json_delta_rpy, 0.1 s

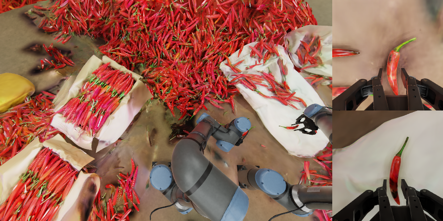R 324 -610 50, -5 24 -97, 97 23 1, 33. L 270 -125 19, 0 0 -100, -28 96 0, 40. Camera 90 238 1050, 31 3 -95, 4 -100 -2

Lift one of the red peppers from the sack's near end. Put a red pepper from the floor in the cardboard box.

{"right": {"position": {"x": -0.3, "y": 0.4, "z": -0.4}, "grip": 0.20}, "left": {"position": {"x": 0.0, "y": 0.0, "z": -1.0}, "rotation": {"roll": 0.0, "pitch": 0.0, "yaw": 0.3}, "grip": 0.23}}
